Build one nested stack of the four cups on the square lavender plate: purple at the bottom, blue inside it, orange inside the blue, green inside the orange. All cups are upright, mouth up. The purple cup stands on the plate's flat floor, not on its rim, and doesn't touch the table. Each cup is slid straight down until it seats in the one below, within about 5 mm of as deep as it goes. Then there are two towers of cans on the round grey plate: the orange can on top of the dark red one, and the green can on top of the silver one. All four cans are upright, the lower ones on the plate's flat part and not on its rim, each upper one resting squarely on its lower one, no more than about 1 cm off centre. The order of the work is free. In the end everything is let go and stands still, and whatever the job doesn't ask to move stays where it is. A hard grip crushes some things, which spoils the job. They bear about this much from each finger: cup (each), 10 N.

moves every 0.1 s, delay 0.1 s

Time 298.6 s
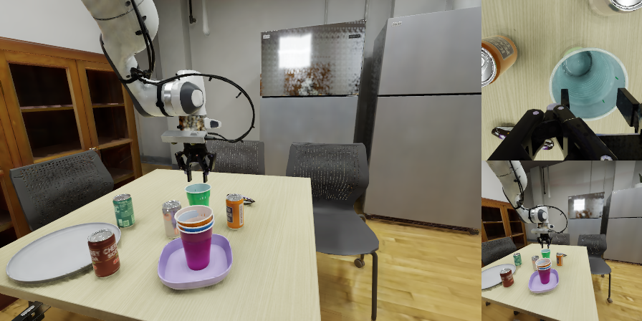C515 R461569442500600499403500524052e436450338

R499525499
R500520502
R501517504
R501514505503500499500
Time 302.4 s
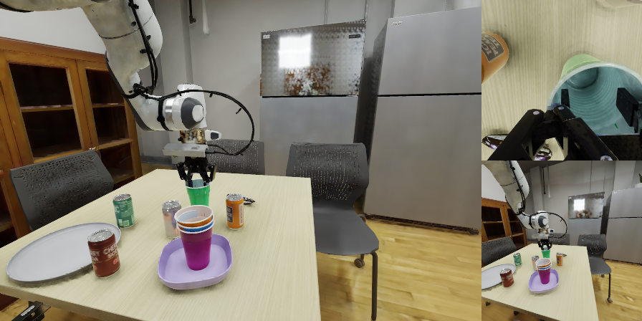C515 R461577444501600502403500524052e437454341

R499466489496500501500
R499478489496500501500
R499486489497500501500
R499490490497500501500
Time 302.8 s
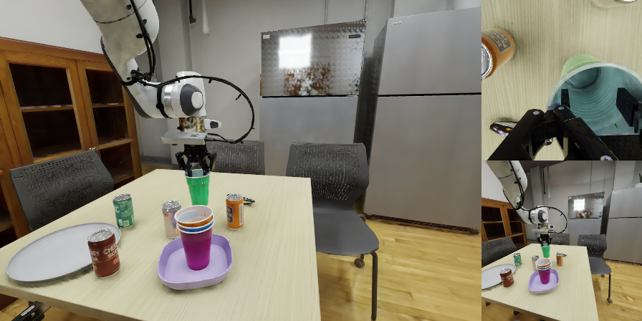C515 R461570444501600502403500524052e436450339

R499489490497500501500
R499488492
R499488493
R500490495
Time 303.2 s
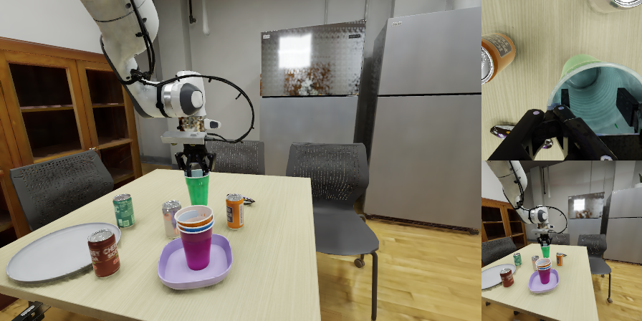C515 R460569442500600500403500524052e436450338

R500494496
R500499498
R500502499
R501503500
